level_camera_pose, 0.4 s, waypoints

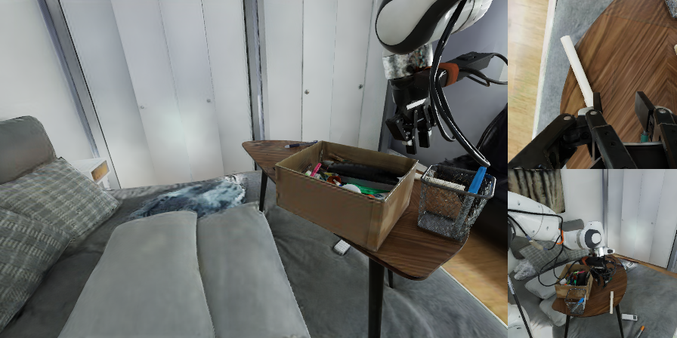R 374 222 545, 26 96 -10, -91 21 -35, 37. Camera 332, -3 43 90, 100 6 0
R594556386526596490409521465037

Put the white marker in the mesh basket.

R595566404532588466428500431038
